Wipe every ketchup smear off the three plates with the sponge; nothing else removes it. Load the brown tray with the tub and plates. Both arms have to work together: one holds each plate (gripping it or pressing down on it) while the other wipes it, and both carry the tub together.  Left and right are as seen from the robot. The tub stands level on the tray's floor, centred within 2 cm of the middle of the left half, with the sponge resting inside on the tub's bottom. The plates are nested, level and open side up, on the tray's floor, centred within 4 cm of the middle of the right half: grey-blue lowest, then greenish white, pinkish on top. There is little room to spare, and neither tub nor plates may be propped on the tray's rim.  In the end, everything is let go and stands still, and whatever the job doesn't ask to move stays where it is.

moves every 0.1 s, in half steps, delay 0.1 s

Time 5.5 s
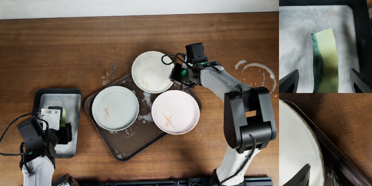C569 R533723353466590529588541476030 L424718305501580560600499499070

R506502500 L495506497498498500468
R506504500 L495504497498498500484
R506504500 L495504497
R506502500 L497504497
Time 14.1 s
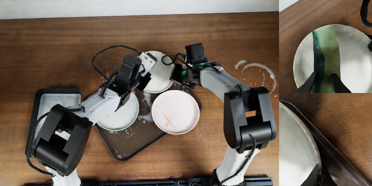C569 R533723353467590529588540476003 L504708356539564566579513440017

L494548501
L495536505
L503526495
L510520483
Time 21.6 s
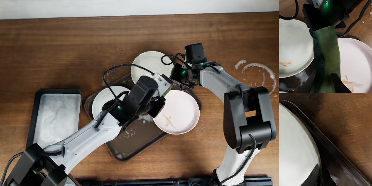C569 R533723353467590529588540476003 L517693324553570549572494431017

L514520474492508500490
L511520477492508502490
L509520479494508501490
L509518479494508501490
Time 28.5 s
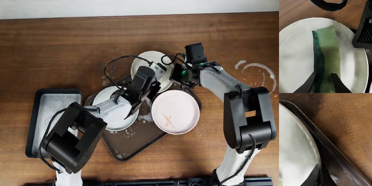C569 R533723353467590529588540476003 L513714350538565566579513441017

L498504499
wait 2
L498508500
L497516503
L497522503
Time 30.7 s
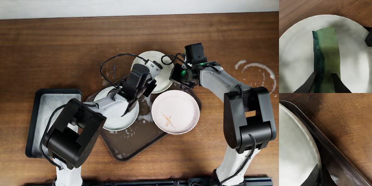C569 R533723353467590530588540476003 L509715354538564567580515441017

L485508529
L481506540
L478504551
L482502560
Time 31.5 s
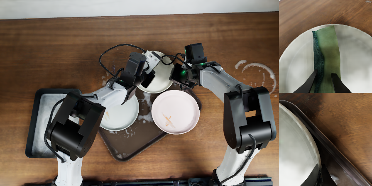C569 R533723353467590530588540476003 L509715362542566563578510438017

L494428516505494503490
L487396497509494502490
L479364481512496499490
L484360463517496496490
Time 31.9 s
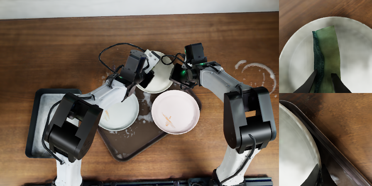C569 R533723353467590530588540476003 L507713360538571559578510438017

L489384443519496493490
L490430437512496497490
L500464426
L506468420
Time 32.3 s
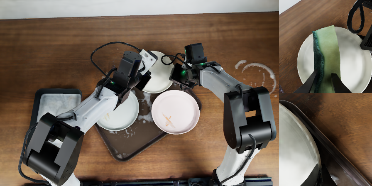C569 R533723353467590530588540476003 L503699352538567563578512439017

L507464424505498497490
L517458430504498493490
L525462428502500491490
L526470433500500492490
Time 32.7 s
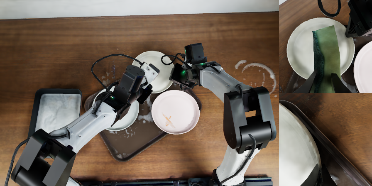C569 R533723353467590530588540476003 L505698339539568562577512438017

L534472440493504487490
L538472447488506485490
L543472450487508483490
L547468457489510482490
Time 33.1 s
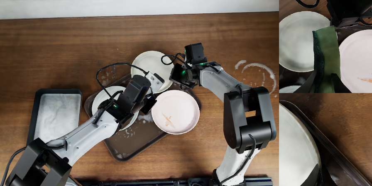C569 R533723353467590530588540476003 L509699330542572556576506435017

L546466463491510482490
L542462471494508483490
L540460477496508485490
L537458482498506486490
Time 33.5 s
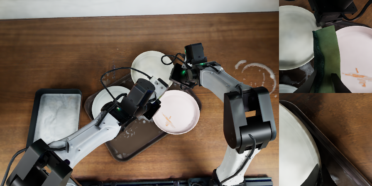C569 R533723353467590530588540476003 L513701324547574548573498432017

L538456486498506486490
L538454488498506486490
L539454490500506485490
L537454493502504485490
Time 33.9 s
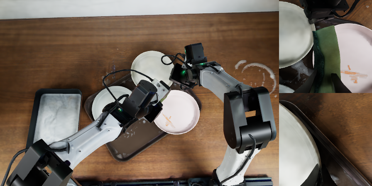C569 R533723353467590530588540476003 L515701321549575544571494430017

L532456496503504487490
L529456499503502489490
L525456502506502490490
L526456504506502490490
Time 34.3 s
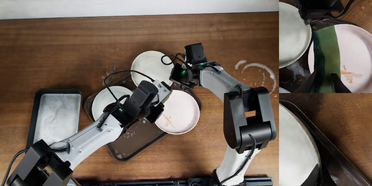C569 R533723353467590530588540476003 L516701320551575542570492429017

L524458504506502490490
L524458504506502490490
L519464503504502493490
L511474501503500495490
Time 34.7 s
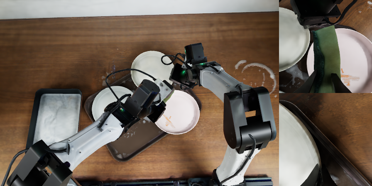C569 R533723353467590530588540476003 L518698321553573543570491429017

L506484500
L502490500
L500490500
L498492500
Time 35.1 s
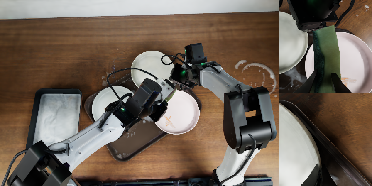C569 R533723353467590530588540476003 L520697321554572543570490429017

L498494500
hold
hold
hold
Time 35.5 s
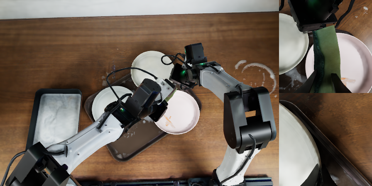C569 R533723353467590530588540476003 L520696321554572543570490429017

R497494505 L508498490500486500490
R495490512 L515496478499472502490
R492476518 L517494471497458503490
R492462527 L513492478497448503490
R490448532 L507488488499442502490
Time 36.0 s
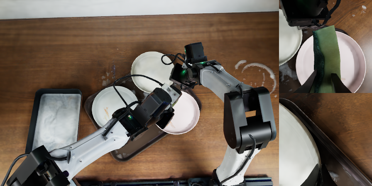C569 R533722352468591527588539474003 L524695314549574546575490435017

R487436538509498504497 L506490492500440502490
R511432551509500504497 L501504498500442502490
R536432559509500504497 L499518502499444504490
R540442558512500505497 L491530506500452506490
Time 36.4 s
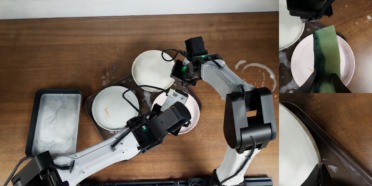C569 R535717353471593523589535472003 L527691309537575555588490454017

R558458557509500504497 L494546508501464504490
R562476548505498503497 L496558507503476503490
R564480550505496505497 L495572503501484506490
R569478551505496505497 L487570499499490511490
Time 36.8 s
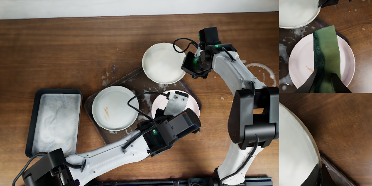C569 R546713358473594523589533468003 L529693309531573561594487468017

R571474550507496504497 L476566496498492515490
R567474553507494504497 L477556498498494515490
R569476551507494504497 L477552498500496515490
R571478552507494504497 L479552497498496515490
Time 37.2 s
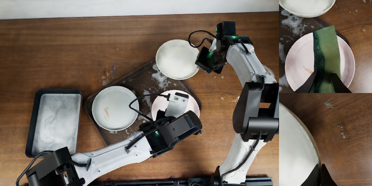C569 R560712362476595520588530464003 L530695309530573561594486470017

R571478550507496504497 L477552498498496515490
R571486552509496504497 L481544499497498513490
R571496550509496504497 L487526499500498508490
R563502546507496504497 L494510501
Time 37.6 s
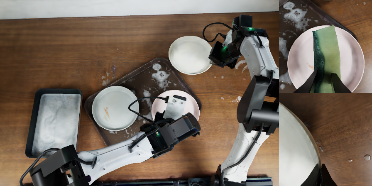C569 R573712366477596518588528461003 L527701308525575561595491471017

R542528537507496504497
R523550533510494506497
R506540530512494505497
R498538515506494507497
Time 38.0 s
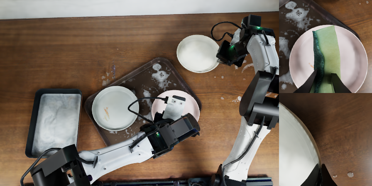C569 R581717370478596519588528461003 L527701309524575562596492472017

R495532512504494507497
R495528514506496507497
R497526513506496507497
R497518511506496507526
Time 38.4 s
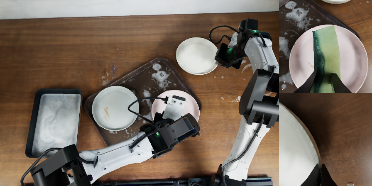C569 R581722370478596519588528462003 L527701309524575562596493472017

R497514511504496507526
R496514509504496507516
R497510511504496507500
R497510511504496507500
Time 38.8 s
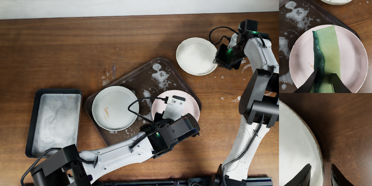C569 R581722370477595520588529462027 L527701309524575562596493472017

R499510511504496507500
R499506511503498505500
R501498510
R502484514
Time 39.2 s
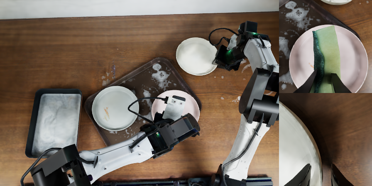C569 R580724370475595519588531463027 L527701309524575562596493472017

R502474516
R502454516
R503440512
R502424510
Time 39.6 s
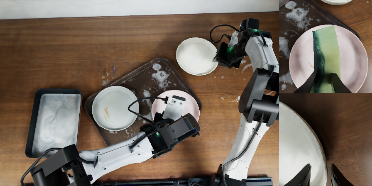C569 R580720372474594520588532464027 L527701309524575562596493472017

R502414508
R501406506
R502428508506500499500
R493444481505496497500
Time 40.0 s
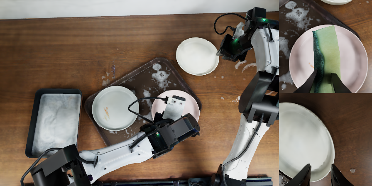C569 R581708373474594519587532464027 L527701309524575562596493472017

R483450451499494496500
R477440434499492496500
R473428428503490495500
R469432421504490493500
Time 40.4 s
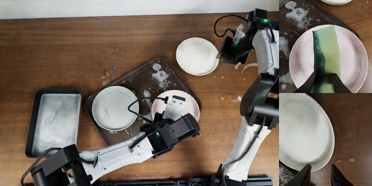C569 R579706366472595515588531465027 L527701309524575562596493472017

R467446413502488493500
R479460441504490493500
R475464442504490493500
R470468431504488493500
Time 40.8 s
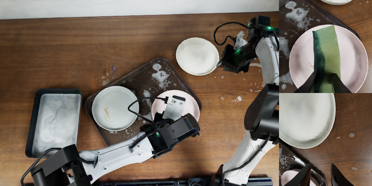C569 R576702354472595513589531468027 L527701309524575562596493472017

R466466414502486491500
R477462442504490491500
R477464444506490490500
R474472430502488491500
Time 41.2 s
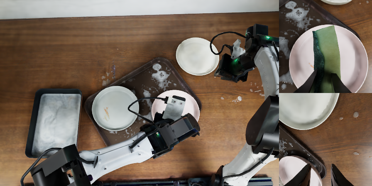C569 R572700344472595511591530472027 L527701309524575562596493472017

R469474413500486492500
R478470439504490491500
R479472435502490491500
R474478424500490492500
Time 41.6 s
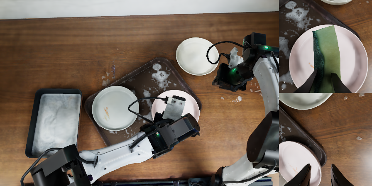C569 R568698334472596509593529476027 L527701309524575562596493472017

R470480408498488492500
R479478433500490492500
R478492438500490492500
R475508436498490492500
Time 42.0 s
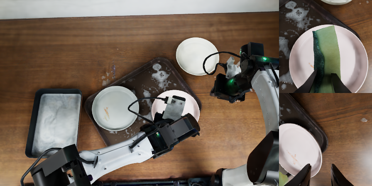C569 R564696323473596506594528480027 L527701309524575562596493472017

R472512433498490492500
R481504451502492493500
R488510470504494493500
R491516482504496493500
